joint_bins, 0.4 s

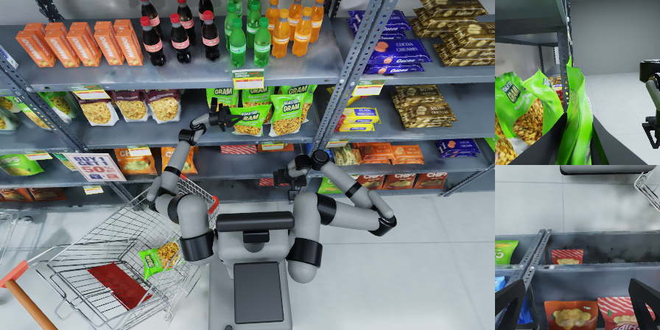R joints -4 74 -7 -142 -22 -50 -91, 304 -177 -16, -1 3 -100, 1 100 3, 89. L joints -29 30 -21 -91 53 -2 -72, 523 11 207, -5 -97 23, -100 3 -7, 18. Camera -186 31 1043, 49 -3 -87, -5 -100 1

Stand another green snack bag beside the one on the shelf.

128 128 128 128 128 128 128 253 110 99 129 176 113 127 110 37
